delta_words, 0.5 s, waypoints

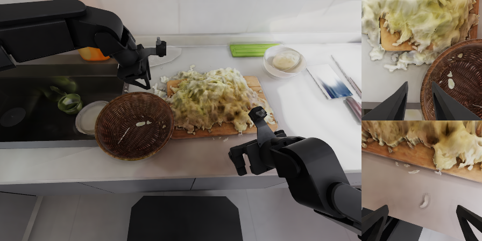R 184 421 149, -15 90 41, 94 0 34, 99. L -103 370 348, 34 94 1, 6 -1 -100, 35. Base. Camera 483, 0 87 50, 100 0 0

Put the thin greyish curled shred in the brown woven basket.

R right 0 tipaway 0 L right 13 down 23 away 46 tipaway 1 cw 11 tipleft 2 open 1 B500500500
